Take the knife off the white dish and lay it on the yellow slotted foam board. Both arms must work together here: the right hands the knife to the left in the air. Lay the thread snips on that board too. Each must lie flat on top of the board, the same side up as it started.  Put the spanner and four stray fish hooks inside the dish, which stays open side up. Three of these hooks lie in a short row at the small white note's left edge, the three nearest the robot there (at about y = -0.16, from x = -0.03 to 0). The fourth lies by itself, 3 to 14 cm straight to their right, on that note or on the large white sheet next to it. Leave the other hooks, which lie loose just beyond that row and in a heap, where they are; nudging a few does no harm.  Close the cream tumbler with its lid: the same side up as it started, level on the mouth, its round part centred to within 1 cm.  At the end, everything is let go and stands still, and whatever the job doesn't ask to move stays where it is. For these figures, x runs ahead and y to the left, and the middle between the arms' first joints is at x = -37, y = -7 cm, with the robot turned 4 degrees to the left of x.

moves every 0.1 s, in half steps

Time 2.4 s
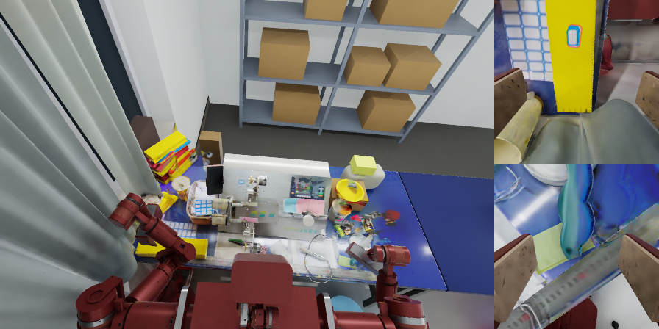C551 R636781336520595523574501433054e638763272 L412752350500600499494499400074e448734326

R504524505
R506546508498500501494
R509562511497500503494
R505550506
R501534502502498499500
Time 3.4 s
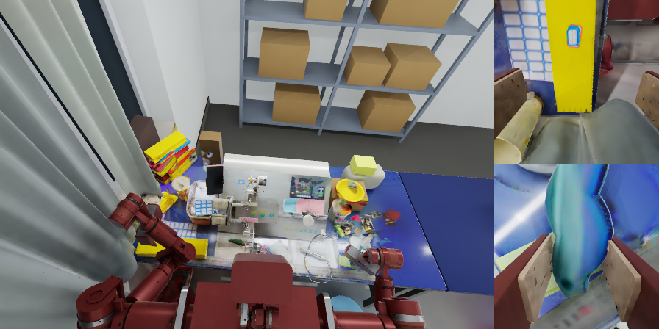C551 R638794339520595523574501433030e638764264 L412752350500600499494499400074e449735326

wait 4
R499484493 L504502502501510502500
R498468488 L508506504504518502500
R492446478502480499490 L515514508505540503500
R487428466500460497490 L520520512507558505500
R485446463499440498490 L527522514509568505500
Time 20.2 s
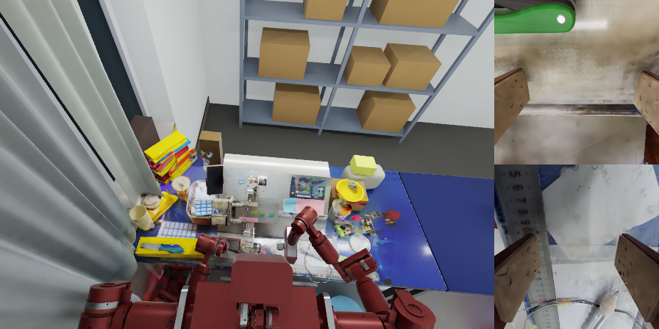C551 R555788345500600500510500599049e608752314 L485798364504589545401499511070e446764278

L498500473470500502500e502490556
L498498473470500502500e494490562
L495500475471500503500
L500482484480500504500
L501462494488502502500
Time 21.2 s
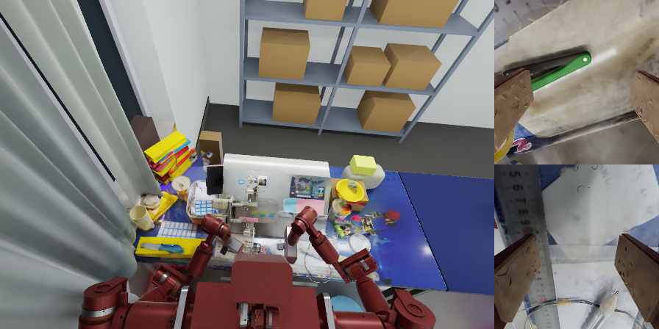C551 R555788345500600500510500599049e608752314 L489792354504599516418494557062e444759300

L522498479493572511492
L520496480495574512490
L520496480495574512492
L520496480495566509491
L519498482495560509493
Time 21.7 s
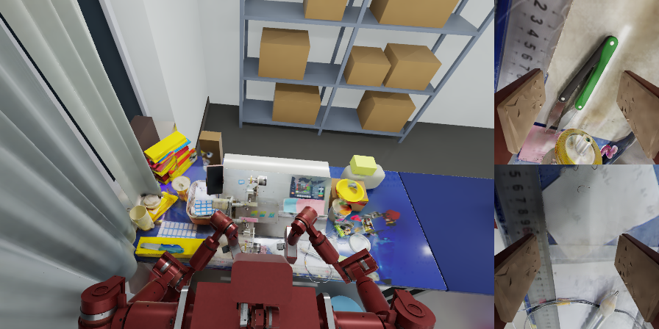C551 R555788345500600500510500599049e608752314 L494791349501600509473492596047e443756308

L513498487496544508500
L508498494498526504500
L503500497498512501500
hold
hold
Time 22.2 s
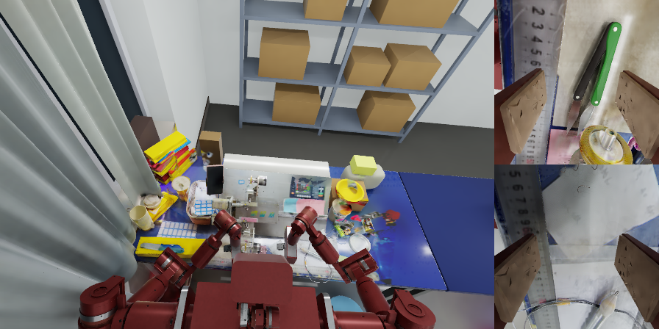C551 R555788345500600500510500599049e608752314 L496791347500600507490492599045e443754310

hold
L502506506502508496495
L507514512501516492495
L510526518499524490494
L510532521500528487495
L503530513501514492500
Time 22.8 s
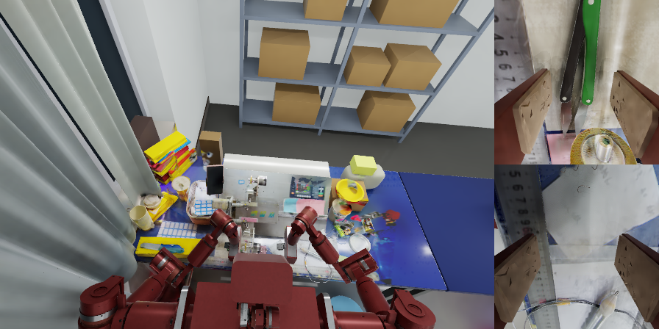C551 R555788345500600500510500599049e608752314 L498796351509599508507492599038e438755311

L500524503
L500514500500500500462
L500504500500500500462e495498507
L500500500500500500483
L500500500498500501483
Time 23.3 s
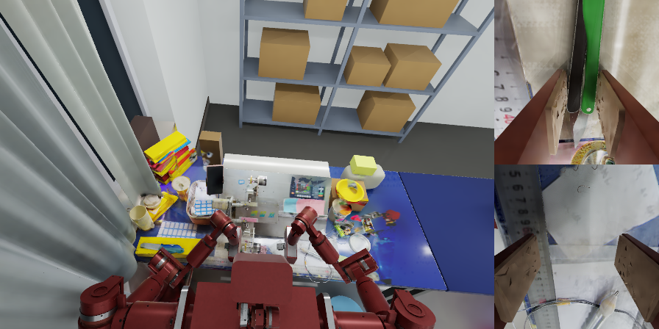C551 R555788345500600500510500599049e608752314 L498798352509599508508492599018e437756311

L500500500500500500483
hold
hold
hold
hold
L498496491
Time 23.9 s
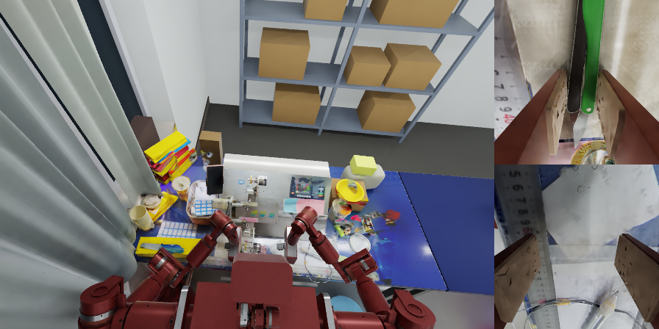C551 R555788345500600500510500599049e608752314 L498798351510599508508492599018e437756310

L496492483
L489484468
L482480457
L476458465498496501490
L472436479498492501490
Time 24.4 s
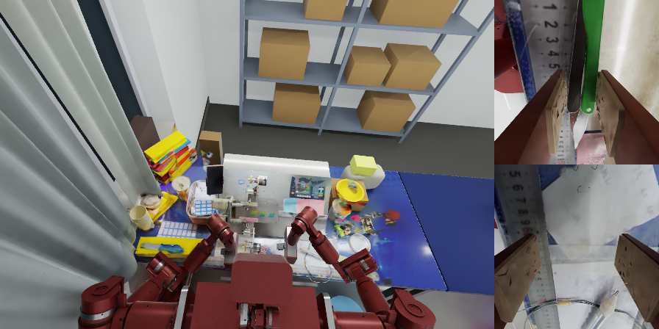C551 R555788345500600500510500599049e608752314 L493791343508599507506493600018e435758308

L472426485500492500490
L470426483500492500490
L478446490500494500490
L488466495
L496484498
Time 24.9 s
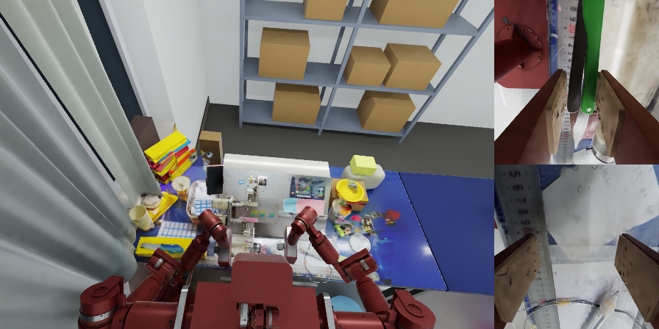C551 R555788345500600500510500599049e608752314 L488778340508599507501493600018e437755312

L500496500
hold
hold
L500498503502498499490e500502497
L502492509503500497490e503502495
L501486517506502495490e509502492
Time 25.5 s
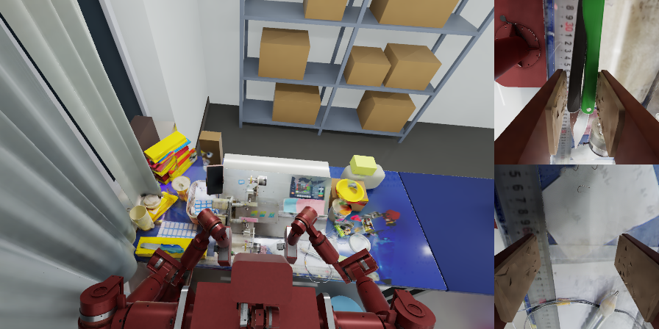C551 R555788345500600500510500599049e608752314 L488776341510599509501491600018e438755312

L501480526509504492490e513502487
L496476532509504492490e518502485
L490474537509502492490e523502481
L481474539512500493490e523502478
L471478540510500494490e525502477
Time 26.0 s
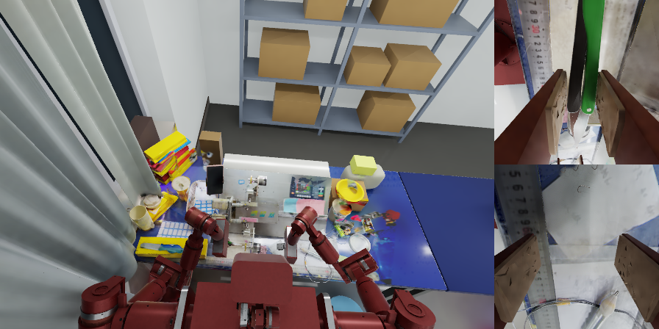C551 R555788345500600500510500599049e608752314 L485769351516597518504481598018e443755307

L460482539507498496490e528500477
L449488535506496498490e528498474
L438498529506496501490e527500473
L427508519500496503490e525498474
L423516507495494504490e525496477
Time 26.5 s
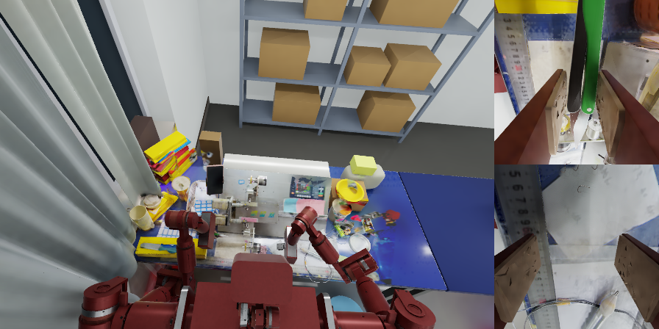C551 R555788345500600500510500599049e608752314 L469768359516596522502478597018e450755301

L421522496494494505490e524496475
L422528485491496508490e522496476
L425532476488494507490e519496479
L433532470488496505490e516496482
L443530467487498503490e513498484
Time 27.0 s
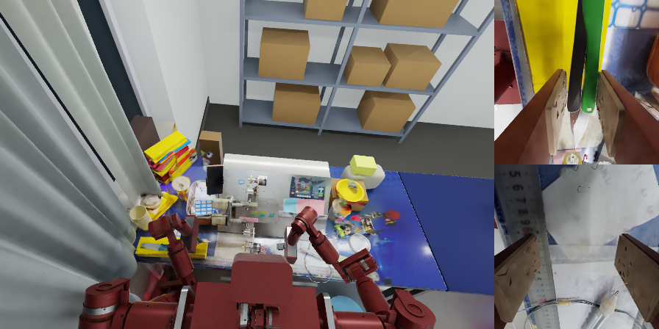C551 R555788345500600500510500599049e608752314 L449775354510599513501486599018e455754296

L456526469487498503490e511498488
L467520476490498503490e508498491
L482512484e505500493
L492506494e502500496
L499502498
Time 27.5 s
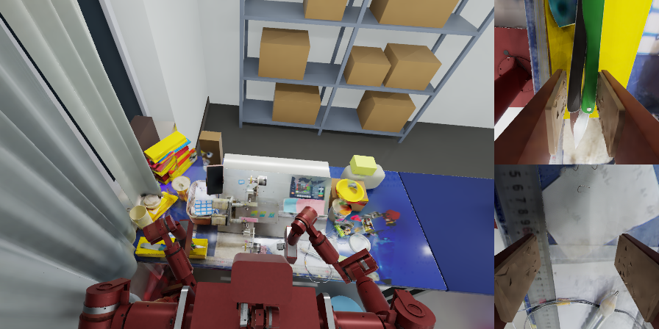C551 R555788345500600500510500599049e608752314 L444779349508599508500492600018e456754294

hold
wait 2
L495506512
L491514523
L489524533e462516516
L488530539e450520515
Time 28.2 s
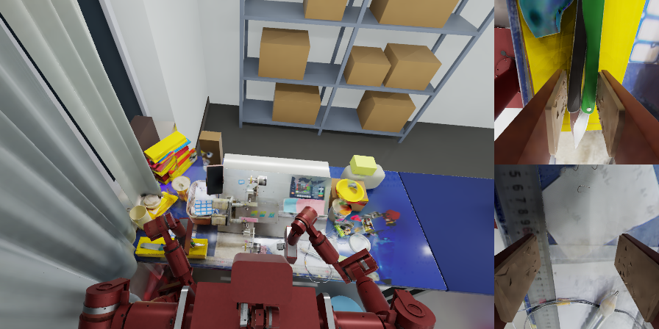C551 R555788345500600500510500599049e608752314 L442783354508599507499493600018e453755296

L491530523
L497526505
L502514499500500500514e479512494
L500504500500500500514e479510500
L497500500500500500506
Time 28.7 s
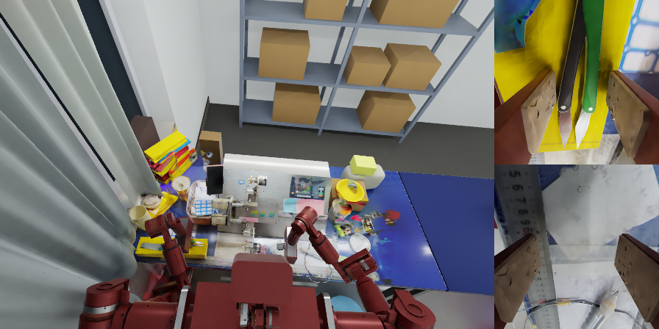C551 R555788345500600500510500599049e608752314 L441787357508599508499492600032e447758296

hold
hold
hold
L500488500
L500478500
L497458505500500500525
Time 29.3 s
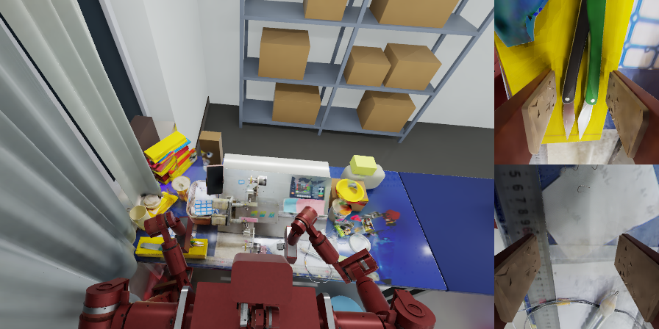C551 R555788345500600500510500599049e608752314 L441784356509599507499493600041e447757298

L492440506500500500525e467492551
L492450506500500500523e463494544
L492468506501500502517
L497484505
L498494501
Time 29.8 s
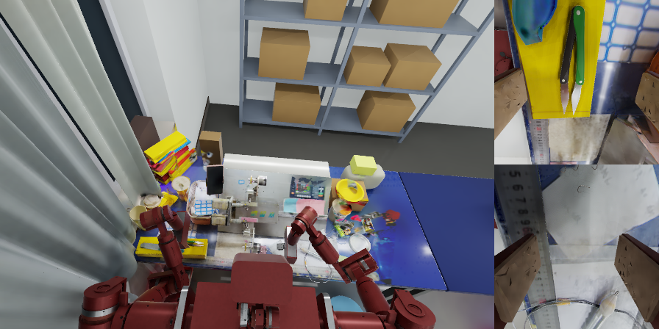C551 R555788345500600500510500599049e608752314 L440775357508599508499492600074e442755305

hold
hold
hold
L495502504500502503500e501500502
L487506513502504512500e504498502
L474506525502504524500e508496504
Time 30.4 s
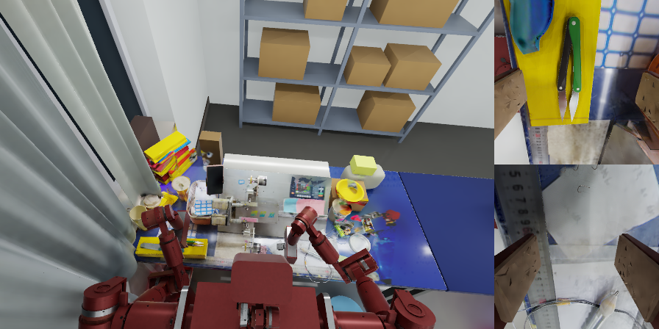C551 R555788345500600500510500599049e608752314 L437775359502600508501492600074e443755306

L461504535502508537500e512492508
L451498541503512544500e514492507
L442486546504514551500e515490508
L438470547503514557500e515490508
L440454547505516559500e515490508
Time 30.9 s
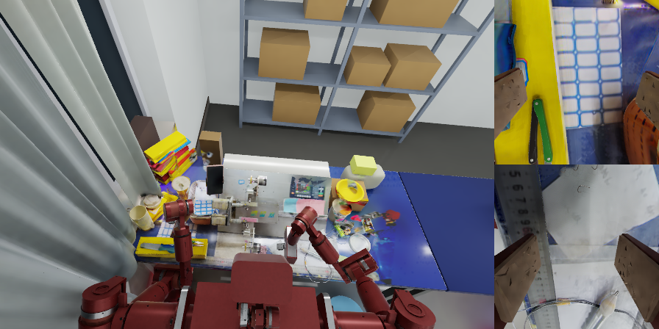C551 R555788345500600500510500599049e608752314 L423771371458590513517493598074e446753308

L446444545505516556500e514492507
L457442536503514550500e512492505
L471448527501510538500e509492505
L483466517501506523500e505496503
L494486508502502509500e501498502
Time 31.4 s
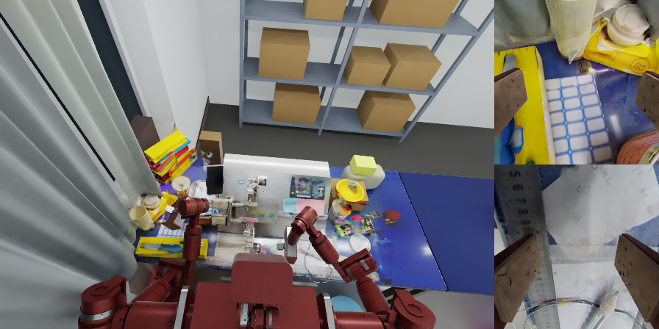C551 R555788345500600500510500599049e608752314 L414760378432571520528500596074e449751309

hold
hold
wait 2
L495502504e500500500
L482506515504500507500e501502494
L465508530507502515500e501506489
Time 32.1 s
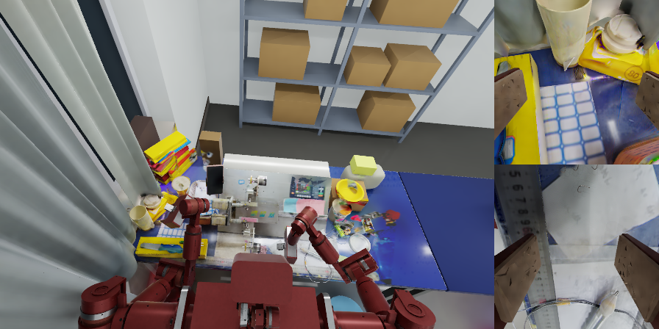C551 R555788345500600500510500599049e608752314 L412759381429567523529498596074e449751308

L455512540507504520500e500508484
L450518550509508524500e500510482
L450522555511512525500e501512476
L455526556509514526500e501512476
L465528555508518525500e502510477
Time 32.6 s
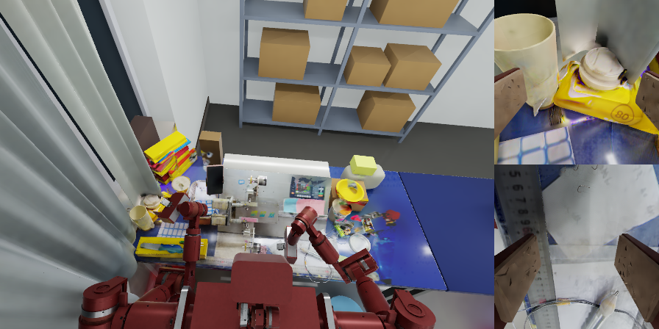C551 R555788345500600500510500599049e608752314 L400764395419547536539497592074e449754303

L476530549505520522500e500510479
L486532543503518516500e500508482
L493528532502516512500e500506487
L497516518502510506500e499504490
L499506506e500502497
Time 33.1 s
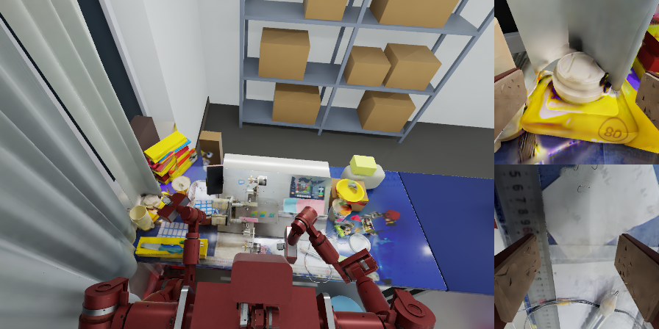C551 R555788345500600500510500599049e608752314 L397770404420537547551499586074e449756299

hold
hold
hold
hold
L490504506500502500487
L479506515499502498487
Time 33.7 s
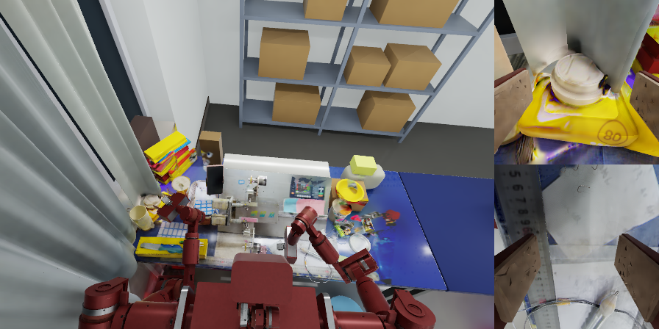C551 R555788345500600500510500599049e608752314 L395771405420537548551499586064e447756300

L467508520499502498474
L461510525499504498477e449512520
L459514526499504498477e443514519
L460516523500502500482
L473522515500500500493
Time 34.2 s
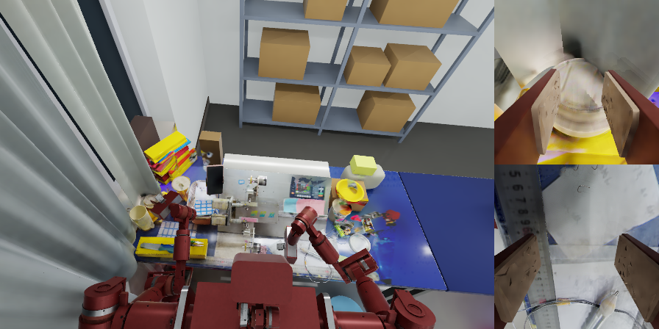C551 R555788345500600500510500599049e608752314 L386775410422538549553500585026e438758304

L485528510
L494526505
L498520501
L505516496e486508496
L511512491e488508492
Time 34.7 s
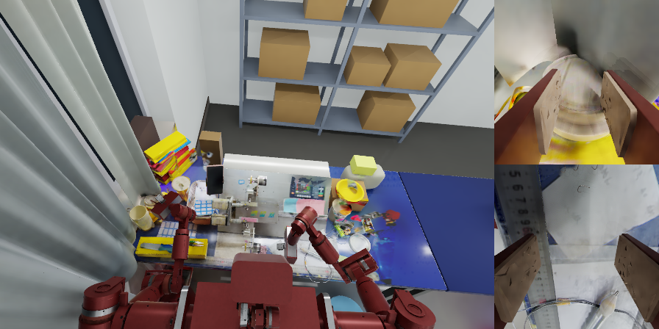C551 R555788345500600500510500599049e608752314 L385779412422537550554499584025e436758304

L517508486
L523506486
L524506485
L524506485
L521498488
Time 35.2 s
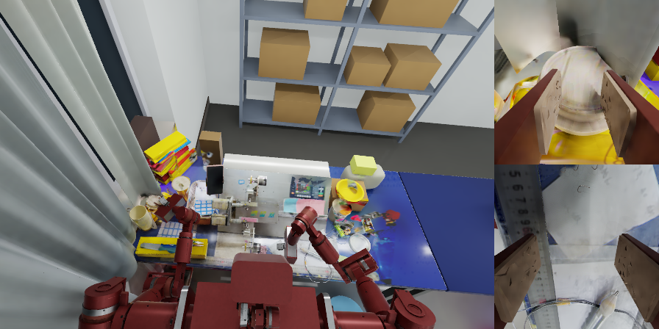C551 R555788345500600500510500599049e608752314 L391779409422537550554499584025e437759302

L515490490
L509482492499500498509e490504498
L505474496500500500509e486504502
L500484500500500500540
L500496500500502500540
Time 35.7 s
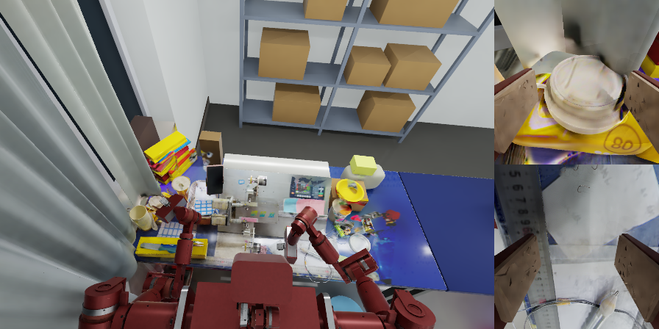C551 R555788345500600500510500599049e608752314 L393776407422538549554500584065e437760301

L500500500500500500516
hold
hold
hold
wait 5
L500498503502502499500e505500496
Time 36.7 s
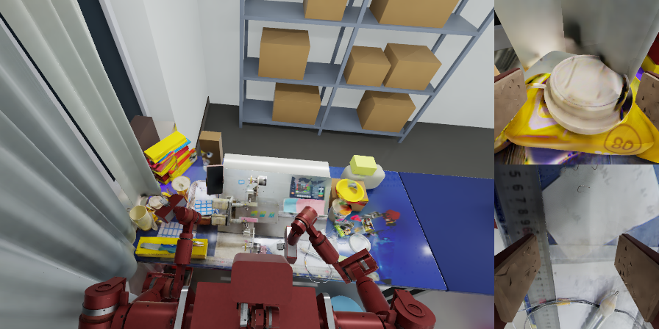C551 R555788345500600500510500599049e608752314 L393776407422539550554500584073e438760301

L502494509504506499500e521498490
L505494512506508501500e538492484
L503498510507510502500e553488479
L502506506505510503500e559484474
L502518499501510504500e556482474
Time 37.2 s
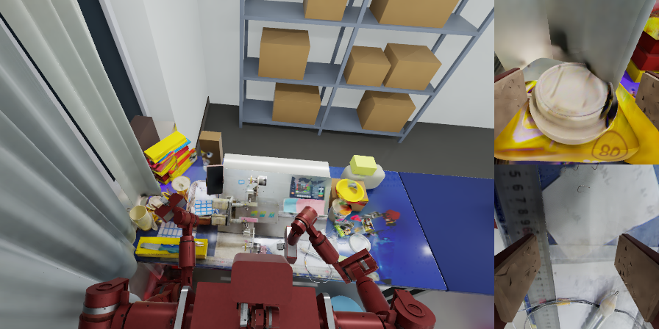C551 R555788345500600500510500599049e608752314 L393776409426534558560496580073e448757296

L502524493497512505500e552482475
L502526490495510504500e542484478
L502520490497506503500e525490487
L502508496e510496494
hold
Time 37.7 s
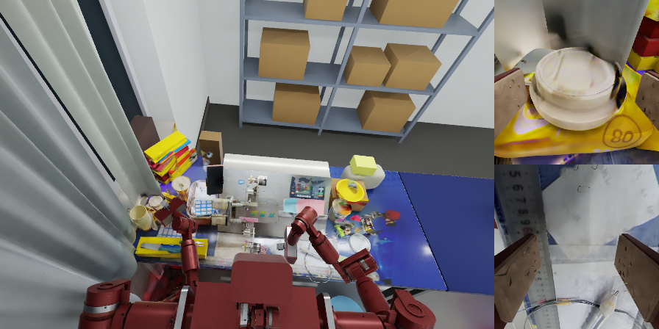C551 R555788345500600500510500599049e608752314 L393780408429534561565500576073e456754292

hold
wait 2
L494500502
L490502506
L486504509e465518505
L483502511e457522508
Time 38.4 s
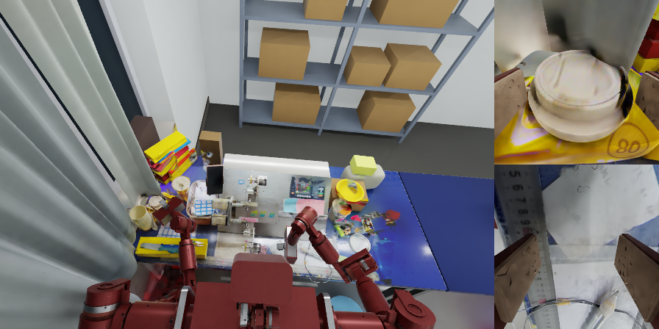C551 R555788345500600500510500599049e608752314 L391780409429533561565500576073e452756293

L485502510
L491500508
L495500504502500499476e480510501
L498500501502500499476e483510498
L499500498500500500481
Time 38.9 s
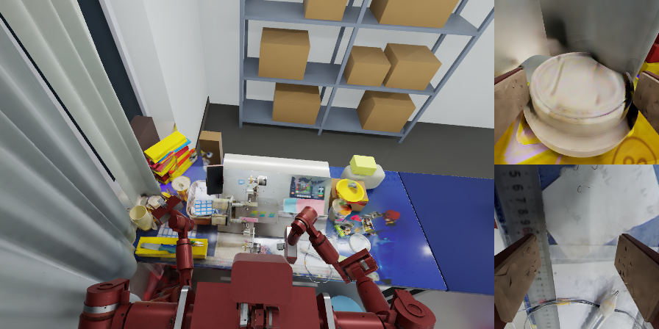C551 R555788345500600500510500599049e608752314 L389780410429533562565499576070e448758294

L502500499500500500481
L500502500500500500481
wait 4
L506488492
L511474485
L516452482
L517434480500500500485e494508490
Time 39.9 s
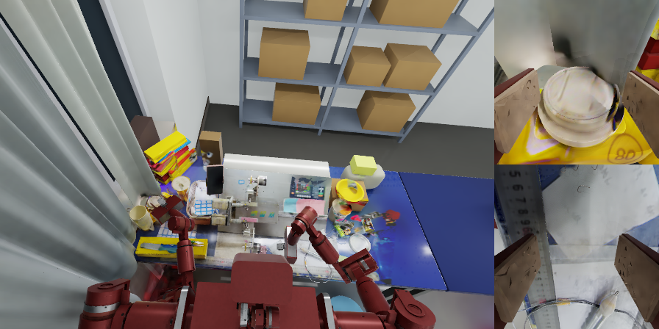C551 R555788345500600500510500599049e608752314 L391772407428533561565500576054e451757293

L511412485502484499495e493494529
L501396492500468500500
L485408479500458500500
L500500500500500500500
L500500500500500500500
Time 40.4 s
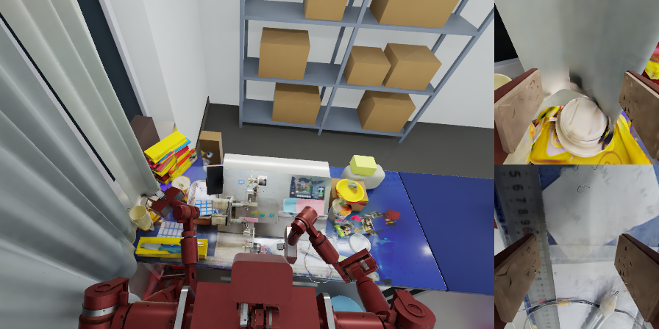C551 R555788345500600500510500599049e608752314 L391758404419534549552500586051e452753300

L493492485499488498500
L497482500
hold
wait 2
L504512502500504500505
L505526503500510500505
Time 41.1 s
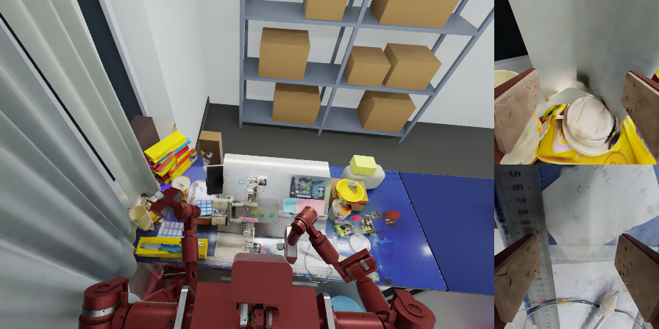C551 R555788345500600500510500599049e608752314 L391758404419534547550500586054e451754300

L511556507500522500517e455542459
L515580511500530500515e436554442
L505588509498522501507
L496582508498512501500
L494558508
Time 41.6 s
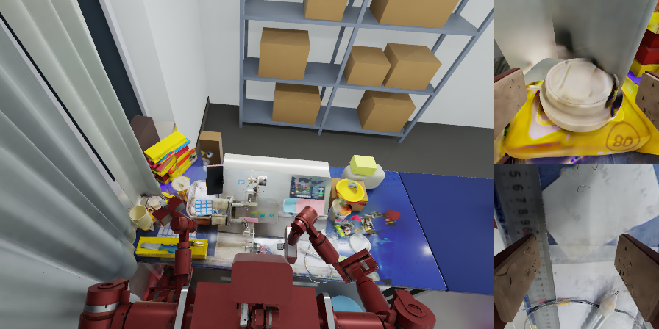C551 R555788345500600500510500599049e608752314 L393777406428534561564500577073e441762291

L494536505e467510501
L497516503e476508502
L496504501
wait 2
L497500505
L491500511503500500500
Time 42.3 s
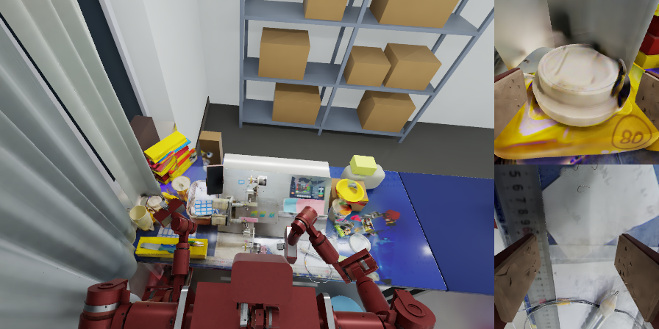C551 R555788345500600500510500599049e608752314 L392781407428534561565500576073e437763292

L485498513
L483498514
L489498512
L491498508e481502511
L495500504500500500476e482502507
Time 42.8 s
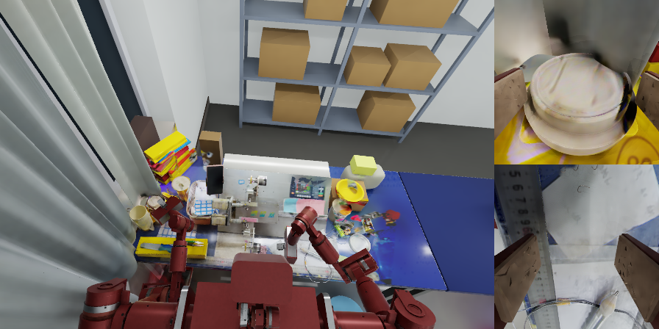C551 R555788345500600500510500599049e608752314 L388780410428533561565500576071e434763294

L497500503500500500476
L498500501500500500482
L500500500500500500482
L500500500500500500482
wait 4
L506498492
L513494484
L520494478
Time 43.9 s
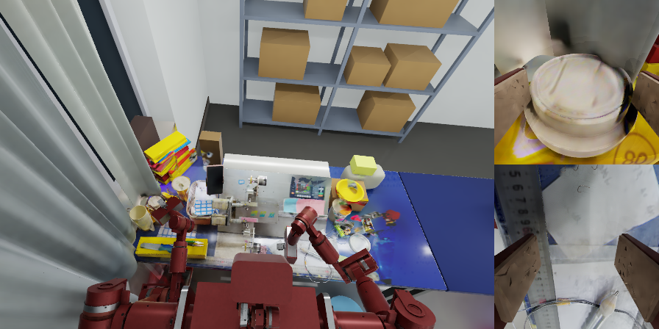C551 R555788345500600500510500599049e608752314 L390779408428533561565499576068e434764293

L525498471
L524498472
L519498476
L510498487e492506491
L503500497e487504500
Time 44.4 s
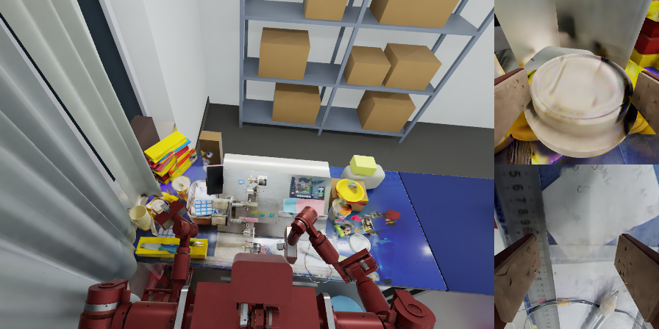C551 R555788345500600500510500599049e608752314 L395779403428533561565500576068e436765288

hold
hold
hold
L502486499
L502470499
L500440500502498499490
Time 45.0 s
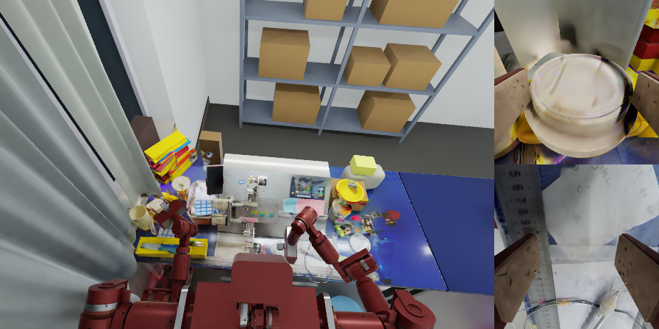C551 R555788345500600500510500599049e608752314 L395774403428533561565500576068e437764290

L500416500502496499490
L499406498500482500490
L500406497499468498490e524460584
L480424483502460499490e510460583
L456444463502454499490
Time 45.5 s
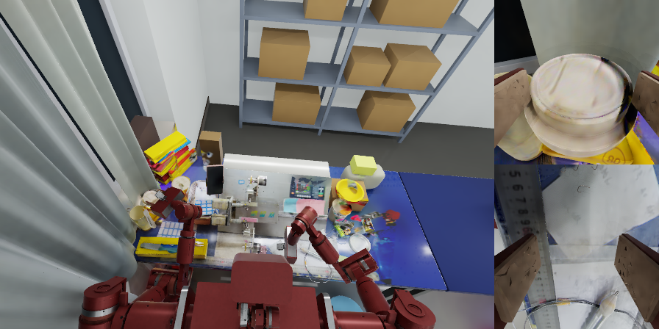C551 R555788345500600500510500599049e608752314 L391753399416534541544499590068e441757304

L442472447500454500490
L436486442500456500490
L449494454498468501490e470492530
L466494471500480500490e471496522
L484496487500490500490
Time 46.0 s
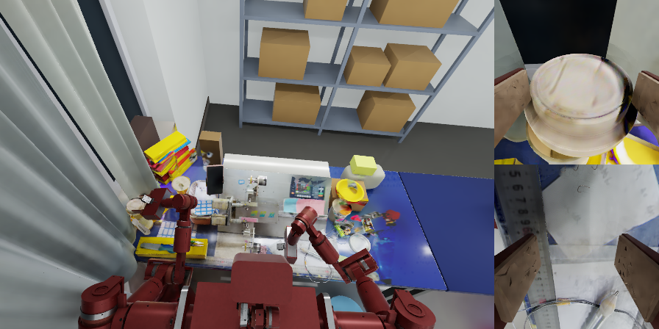C551 R555788345500600500510500599049e608752314 L379751388407534515516499599068e438753312

L496498498
hold
hold
hold
L502506490
L504514483
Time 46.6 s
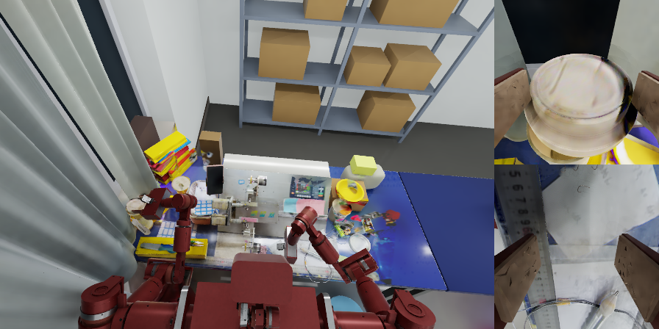C551 R555788345500600500510500599049e608752314 L379751387407534514515499599068e438753312

L505520481
L506524482
L504518489e485512489
L500510497e482508497
L497504500500500500514
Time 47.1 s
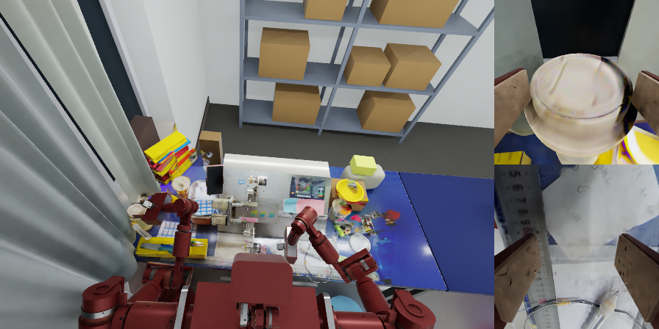C551 R555788345500600500510500599049e608752314 L380755384407534514515499599070e436756309

L500502500500500500506
hold
hold
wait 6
L509494498
L519486497
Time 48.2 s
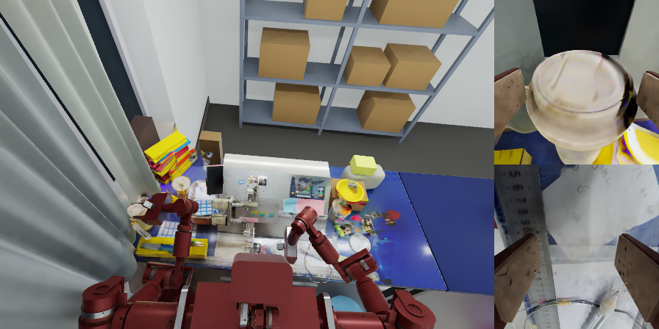C551 R555788345500600500510500599049e608752314 L381755384407534514514499599074e437756309

L544474490501500494500
L564466483499500490500
L573468475499500483500
L575472471496500477500e527480517
L554480481497500481500e505486519
